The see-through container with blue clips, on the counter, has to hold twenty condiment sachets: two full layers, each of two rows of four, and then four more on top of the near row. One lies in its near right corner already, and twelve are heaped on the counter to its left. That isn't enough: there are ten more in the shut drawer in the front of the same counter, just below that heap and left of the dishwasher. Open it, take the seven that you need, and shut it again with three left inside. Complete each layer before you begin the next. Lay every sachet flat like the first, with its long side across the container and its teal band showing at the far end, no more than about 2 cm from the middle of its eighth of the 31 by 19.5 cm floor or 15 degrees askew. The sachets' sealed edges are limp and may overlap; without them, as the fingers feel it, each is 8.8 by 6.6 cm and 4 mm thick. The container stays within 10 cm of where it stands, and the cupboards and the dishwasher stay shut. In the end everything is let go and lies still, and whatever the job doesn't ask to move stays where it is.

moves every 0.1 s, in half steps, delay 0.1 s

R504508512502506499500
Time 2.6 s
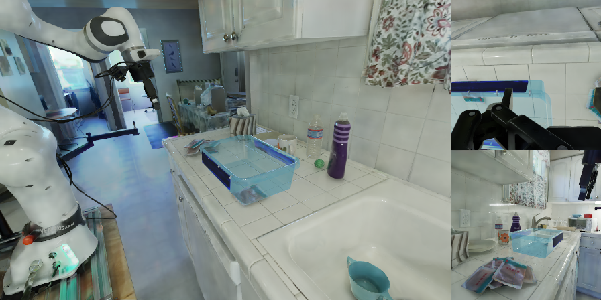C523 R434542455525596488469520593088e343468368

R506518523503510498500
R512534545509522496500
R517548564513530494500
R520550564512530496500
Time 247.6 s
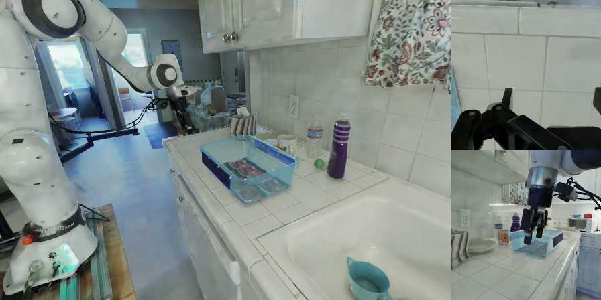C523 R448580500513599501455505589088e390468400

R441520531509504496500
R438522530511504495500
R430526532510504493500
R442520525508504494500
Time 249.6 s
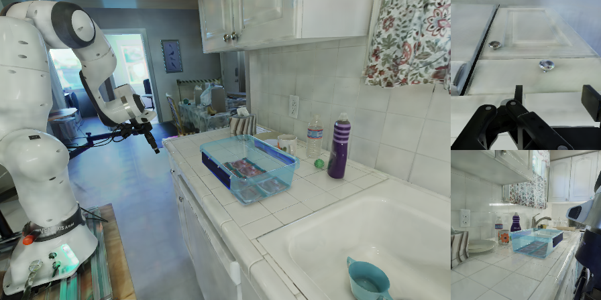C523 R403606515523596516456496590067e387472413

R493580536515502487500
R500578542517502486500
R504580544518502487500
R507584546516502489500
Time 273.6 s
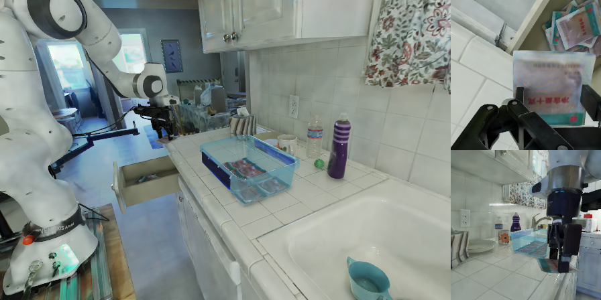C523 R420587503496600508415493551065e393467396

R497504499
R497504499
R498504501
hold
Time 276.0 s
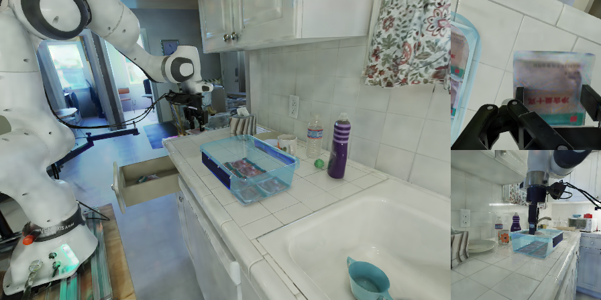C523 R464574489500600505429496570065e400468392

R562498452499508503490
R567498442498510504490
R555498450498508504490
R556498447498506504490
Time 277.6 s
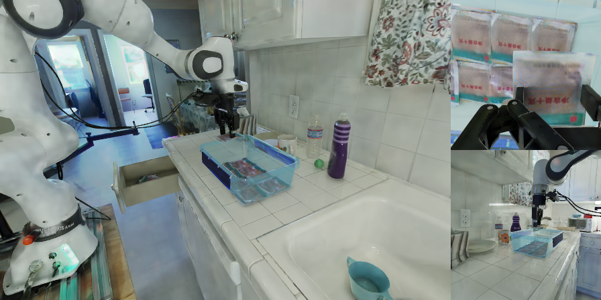C523 R498572455502600502446499584065e405469385

R558508443501508504490
R563508437499508503490
R549508451501506504490
R553518454499506506490
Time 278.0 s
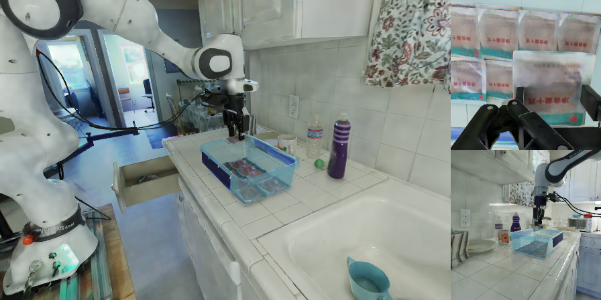C523 R506571445503600502450500587065e407470383

R558526450499508506490
R568532443499510506490
R555532457501508504490
R548554471501506504490
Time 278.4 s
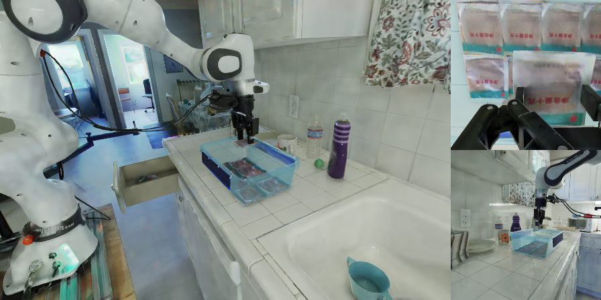C523 R514572437503600501454501589065e411472381

R543574488
R545592495
R540580502
R537586511
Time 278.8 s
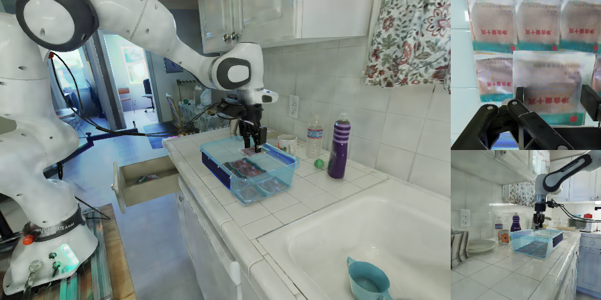C523 R519580433502600500455501589065e417475379

R536588517
R533590519
R530586518
R525564515
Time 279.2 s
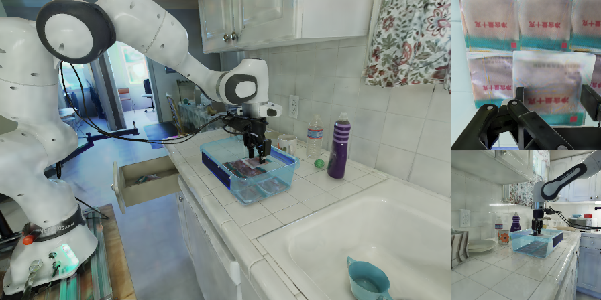C523 R522591434501600500455501589065e424480379

R521554512
R518548509
R516546509
R516544509
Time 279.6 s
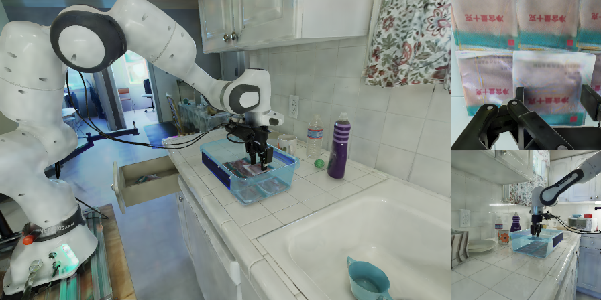C523 R524598435501600500455500589065e428484379

R513542508
R513540508
R513538508
R513538508
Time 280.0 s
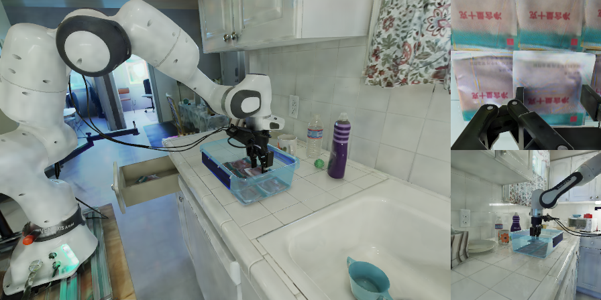C523 R524601435501600500455500589065e430485379

R512534506
R512530506
R511524505
R509520506
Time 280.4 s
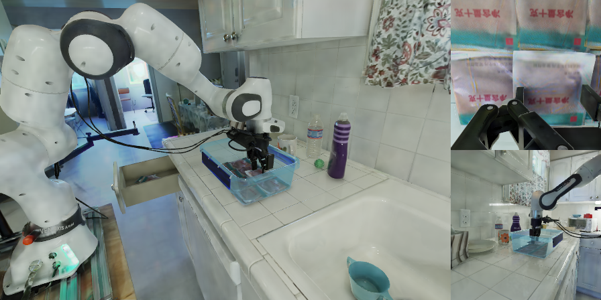C523 R525604435501600500455500589065e431487379

R509518506
R509518506
R508518504
R505514504
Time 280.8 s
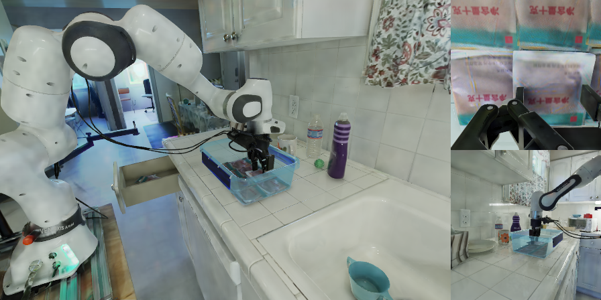C523 R525605435501600500455500590065e432487379

R504508502
hold
hold
hold
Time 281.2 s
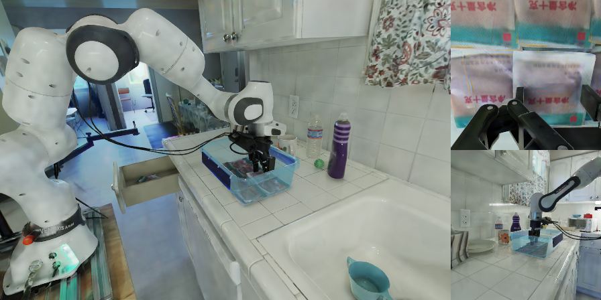C523 R526606436501600501456500590065e433489379

hold
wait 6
R497498499500498500514
R497498499500498500507
R497498499500500500507
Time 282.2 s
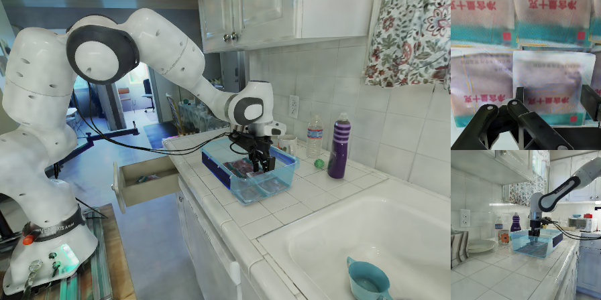C523 R526606436501600501456500590069e433489379

hold
hold
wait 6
R496480498
R493464497
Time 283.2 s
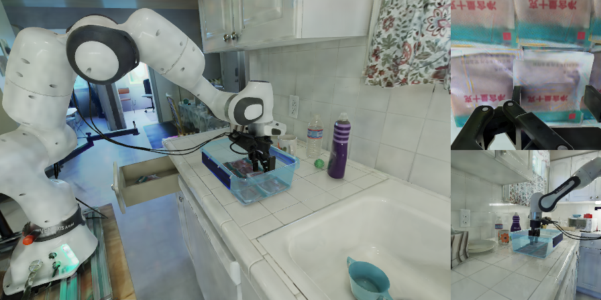C523 R526606436501600501456500590071e433488379

R483422493
R472386488
R457358484
R445344480
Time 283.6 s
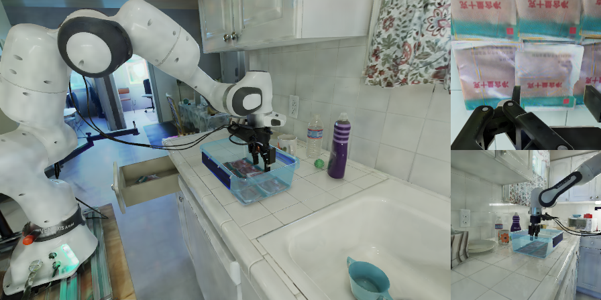C523 R526596436503600500456501590071e429484379

R420362504502500506516
R400386531502502506516
R396432553502504506514
R401470561503506505500
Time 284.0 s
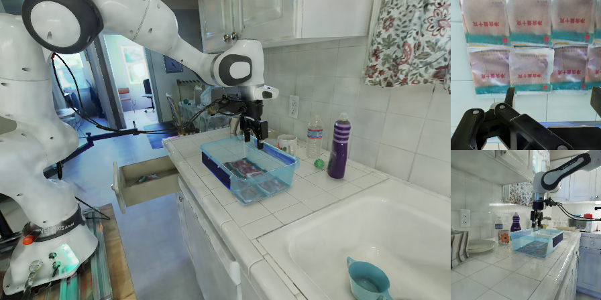C523 R518575438503600501457501590086e417475380

R411494561503510505500
R434506546503508505500
R442506550505510504500
R443504559507510503500
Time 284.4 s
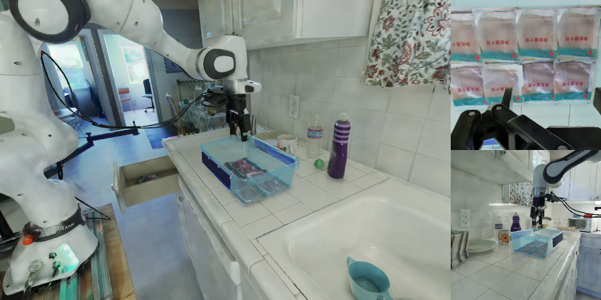C523 R506572447501600500459501591088e409471383

R439500569507512503500
R448498558506510501500
R446498559506510501500
R444498563506510501500
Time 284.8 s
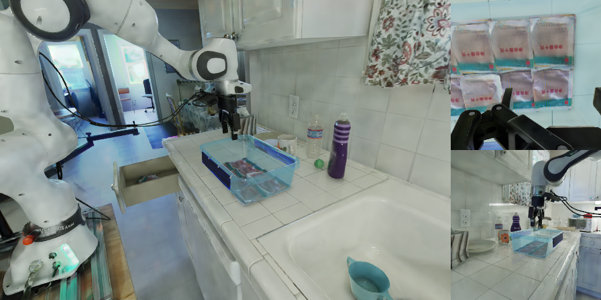C523 R498573456501600501462500593088e407470385

R439498569508512502500
R449498557506510501500
R448498558506510501500
R446496562506510501500
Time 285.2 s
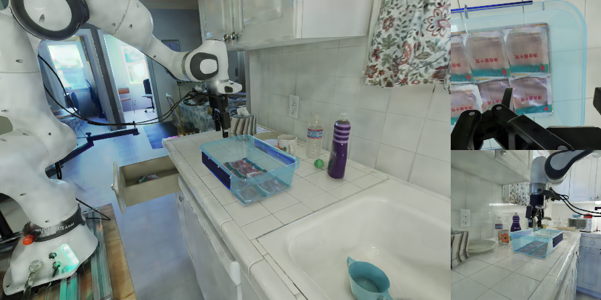C523 R490573465501600501466499594088e404469388

R438498572507512503500
R449498560507510503500
R447498561507510503500
R447498564507510503500
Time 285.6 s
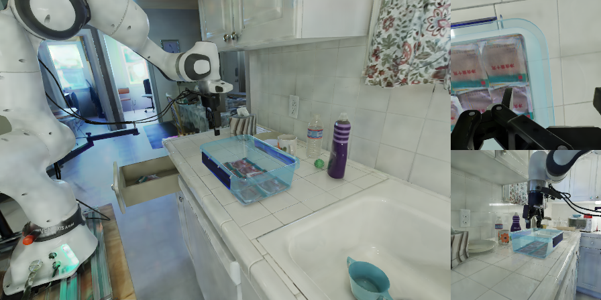C523 R482573474501600502469498595088e403469390

R440498571507512503500
R450498561507510503500
R446500562507510503500
R443502561507510503500
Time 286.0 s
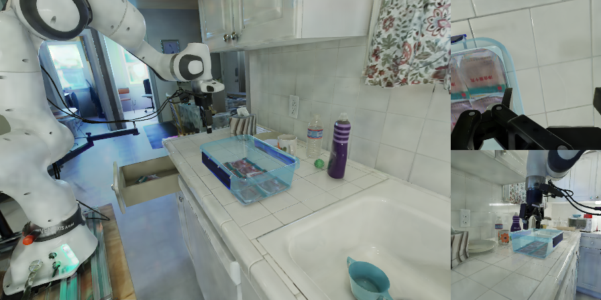C523 R473573483501600503473497596088e402469392

R435504567507510503500
R447504556507508503500
R442508553507510503500
R436512549507510503500
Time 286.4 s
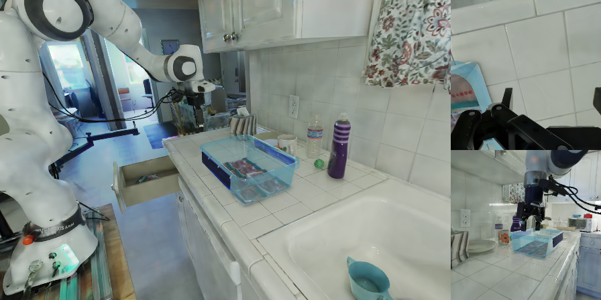C523 R464573491501600504477496597088e400469394

R427514553505510504500
R439510542505508504500
R434512538505510504500e479496512
R431516533507510503500
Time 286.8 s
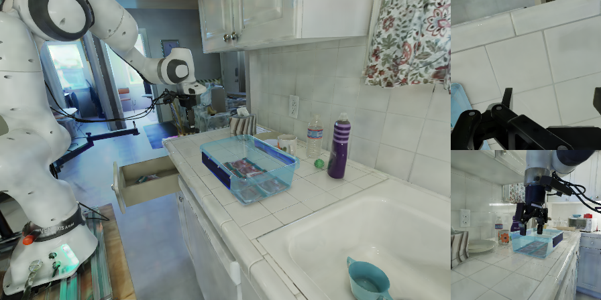C523 R454576497500600505480495598088e399469395

R419518534507512503500
R434512524504510502500
R431514516504510502500
R428516511505512504500
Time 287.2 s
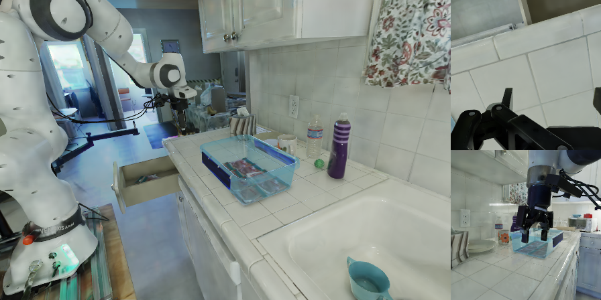C523 R443579502500600506483494598088e396468397

R418520511507512503500
R430516507506510501500
R426516505504510502500
R421518506504512502500
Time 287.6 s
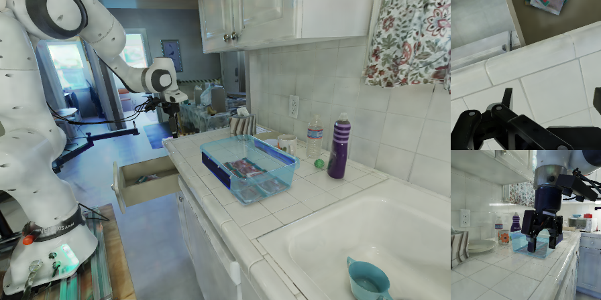C523 R433583503499600507487493599088e393467398

R412522507505512504500
R427516507505510504500
R424516506505510504500
R422518507506512501500
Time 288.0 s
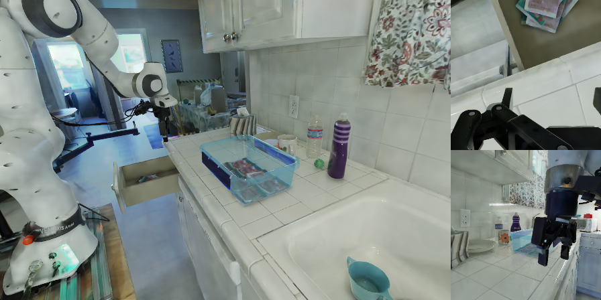C523 R421587504499600508490492599088e389467398

R412522507507512503500
R427516507504510502500
R427518507504510502500
R424520509504512502500
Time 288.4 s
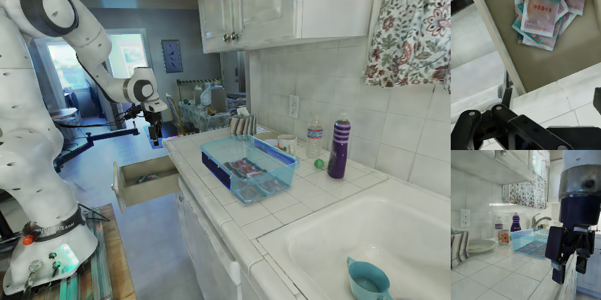C523 R410591504499600509494491599088e386466398

R415526510505512504500
R431520509504510502500
R439536513506508501500
R446550518506508501500
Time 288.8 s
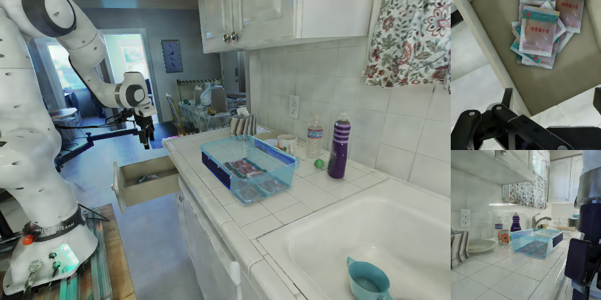C523 R399594504498600510499490600088e385466399

R442566521505510504500
R450558520505508507500
R461570525503508508500
R473578528503510508500
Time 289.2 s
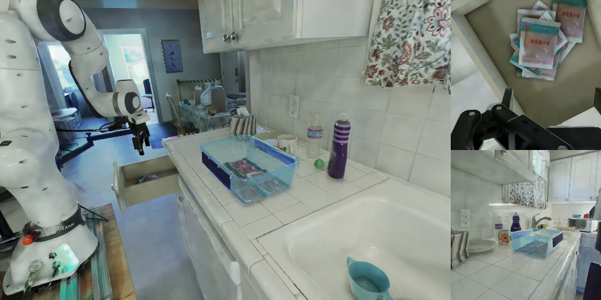C523 R391602505500599511502489599088e388468403

R476592529503510508500
R479578529504508509500
R478582532504508509500
R482584537503510508500
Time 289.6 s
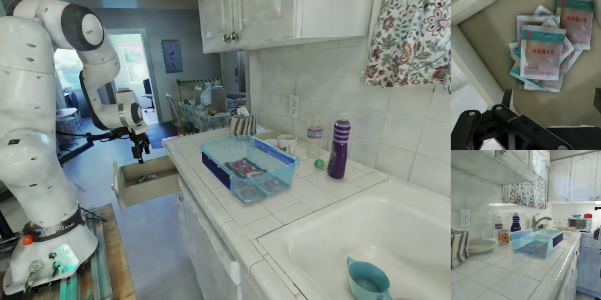C523 R389613505500599512506488599088e395473410

R482594537503510508500
R483578536502508506500
R487584531502506506500
R492586527502506503500
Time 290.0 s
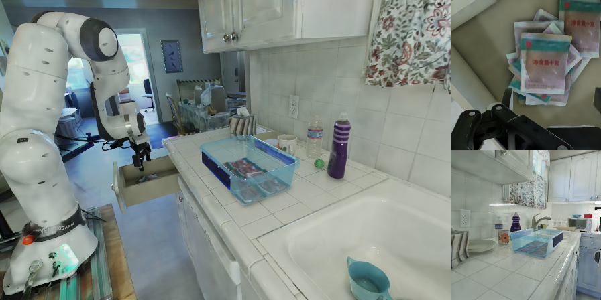C523 R387625506498599513510488599088e399479419

R494588526
R493584522
R493562522
R494552523
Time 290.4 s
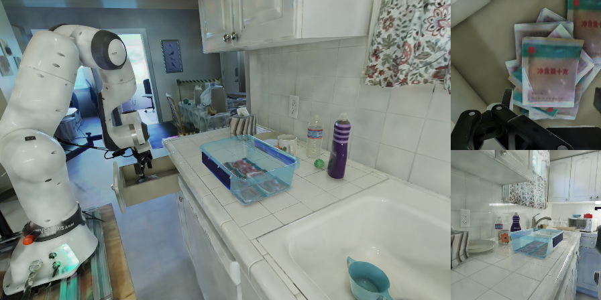C523 R386635507498599513511488599088e400485426

R497546524
R499542523
R498542521
R496538519
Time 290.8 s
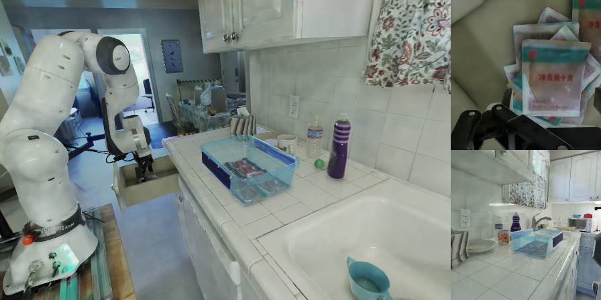C523 R386640508498599513511487599088e401489430

R496536519
R496536519
R497534517
R497532517
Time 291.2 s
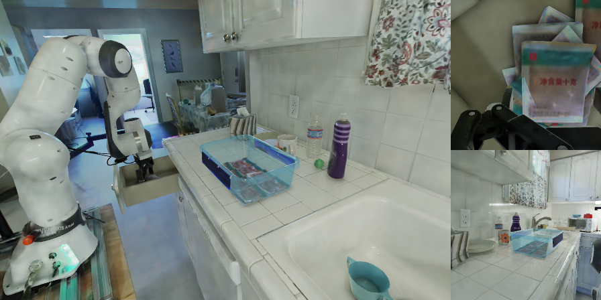C523 R386644508498599513511487599088e401491432

R497526517
R497522517
R497518514
R497516514
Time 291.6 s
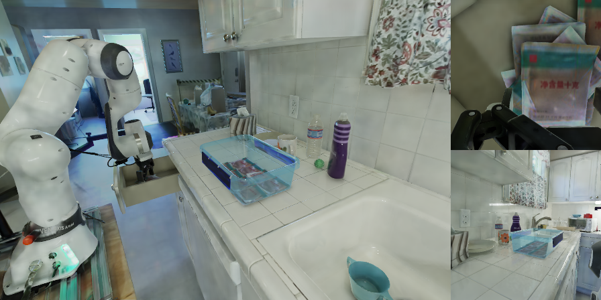C523 R386646509498599513511487599088e401493434

R497514514
R497514514
R498514511
R497510507
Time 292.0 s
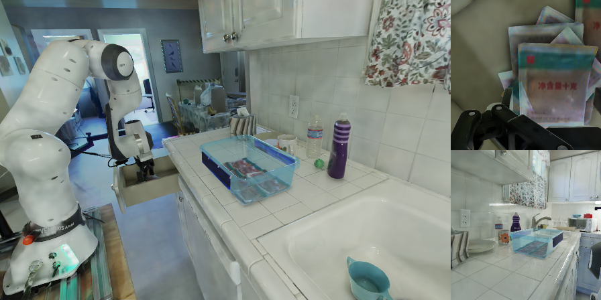C523 R386646510498599513512487598088e401493434

R498506504
hold
hold
hold
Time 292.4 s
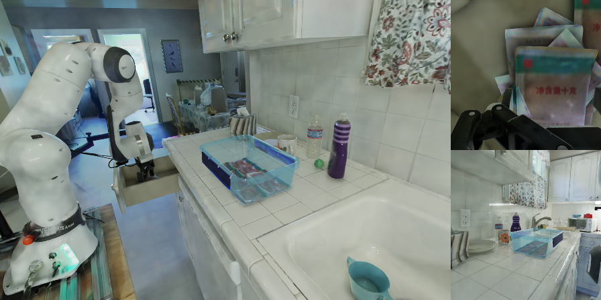C523 R385648510497599514512487598088e401495435

R501496497
R501496497
R501496497
R501496497
R501496497
R501496497
R501496497
R502498499498498501500
R502500499
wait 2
R502500499498496501468
R502500499498496501468
R502500499498498501470
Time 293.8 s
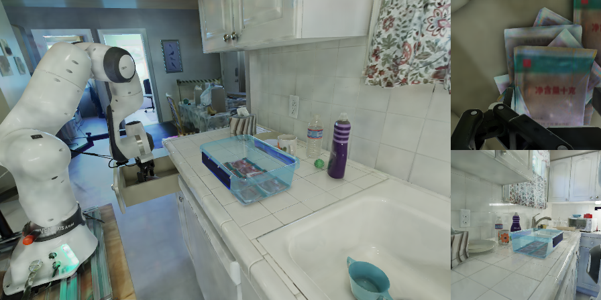C523 R386648511497599514512487598080e401495435

R503502498498498501480
R501502497498500501490
R499504498
R499504498
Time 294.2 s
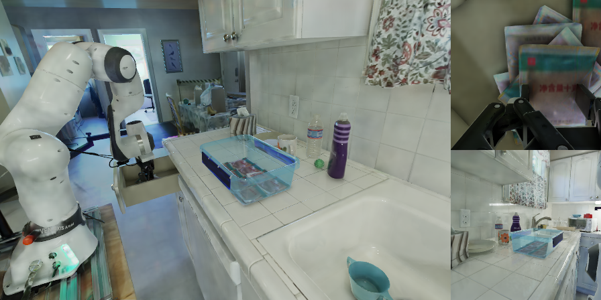C523 R386647511497599514511487599055e402495435

R497504499
R497504499
R497504499
R497504499
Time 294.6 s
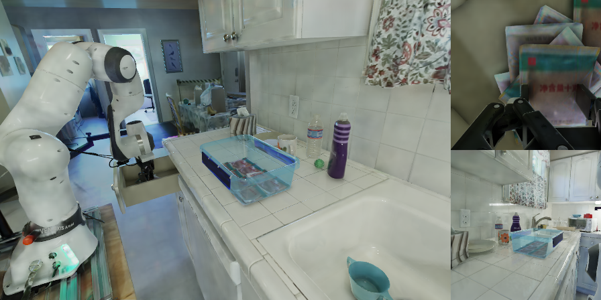C523 R386647511497599513511487599056e402495435

hold
hold
R499486498
R501470497
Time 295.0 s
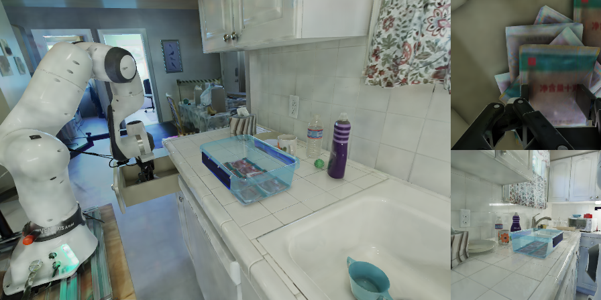C523 R386648510496599513511487599056e402495434

R503428493
R510390486
R518362477499492496500
R524350469500486493500
